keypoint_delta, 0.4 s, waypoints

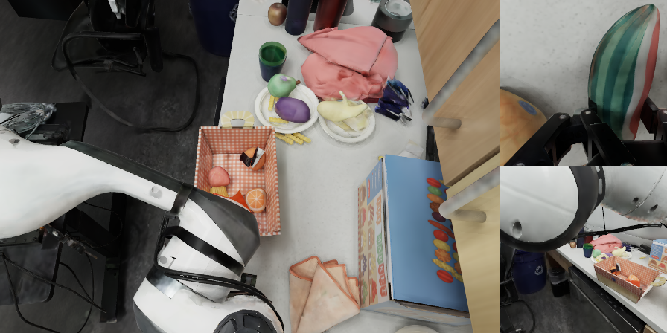R 0 697 43, -1 99 16, 18 -15 97, 45. Camera 749, 2 89 46, 100 -2 0

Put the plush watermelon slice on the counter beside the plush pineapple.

R505522501516493541502504463
